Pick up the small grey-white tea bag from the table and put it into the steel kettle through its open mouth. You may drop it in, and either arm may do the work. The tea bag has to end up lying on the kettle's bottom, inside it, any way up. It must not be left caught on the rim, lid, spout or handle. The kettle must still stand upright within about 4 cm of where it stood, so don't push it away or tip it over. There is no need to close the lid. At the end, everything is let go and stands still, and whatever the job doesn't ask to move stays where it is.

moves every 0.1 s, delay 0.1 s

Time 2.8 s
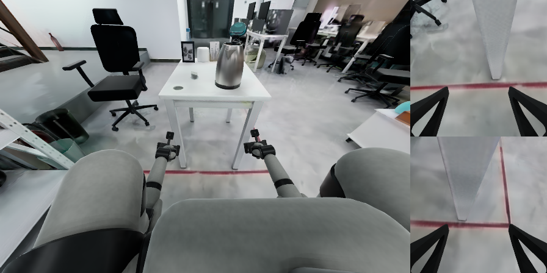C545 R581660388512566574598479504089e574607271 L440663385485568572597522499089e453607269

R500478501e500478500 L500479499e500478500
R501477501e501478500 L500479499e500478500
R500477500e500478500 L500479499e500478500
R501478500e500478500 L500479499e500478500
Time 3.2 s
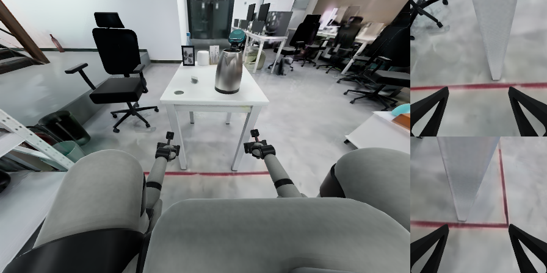C545 R581660388512566574598479504089e574607271 L440663385485568572597522499089e453607269

R501478501e501478501 L500478500e500478500
R501477501e501478501 L500478500e500479500
R501477501e500478500 L500478500e500479500
R500478500e500478500 L500478500e500478500
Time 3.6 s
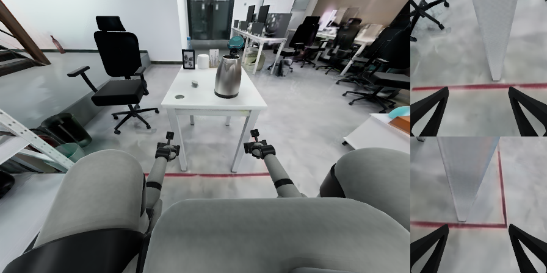C545 R581660388512566574598479504089e574607271 L440663385485568572597522499089e453607269

R501478500e500478500 L500479499e500478500
R501477501e500478501 L500478500e500478499
R501477501e501478501 L500478500e500479500
R501477501e501478501 L500478500e500479500
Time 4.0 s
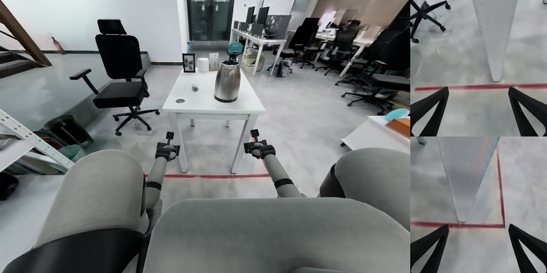C545 R581660388512566574598479504089e574607271 L440663385485568572597522499089e453607269

R501477501e500478501 L500479500e500478500
R500479501e500479500 L500480499e500479500
R501485501e500486500 L500486499e500486499
R501492500e500493500 L500493500e500493500
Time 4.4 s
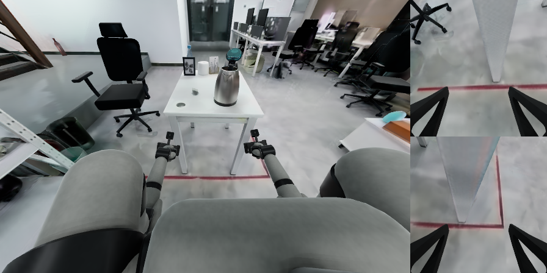C545 R581660388512566574598479504089e574607271 L440663385485568572597522499089e453608269

R501497501e501497500 L500498500e500497500
R500498501e501498501 Le500499499
R501498501e500499500 Le500499500
hold
R501498500
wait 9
R500500496 L500488500502500499500
R500500491 L501479500504501497500
